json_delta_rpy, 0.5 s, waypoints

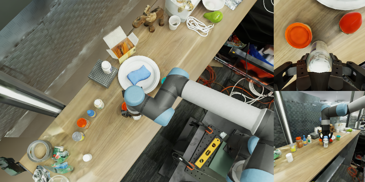R 546 225 62, -12 9 -99, -65 -76 0, 43. Camera 474 315 1146, 13 -17 -98, -79 -62 0

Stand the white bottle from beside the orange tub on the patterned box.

{"arm": {"position": {"x": -0.3, "y": 0.1, "z": 78.1}, "rotation": {"roll": 0.0, "pitch": 0.1, "yaw": 0.2}, "grip": 0.04}}
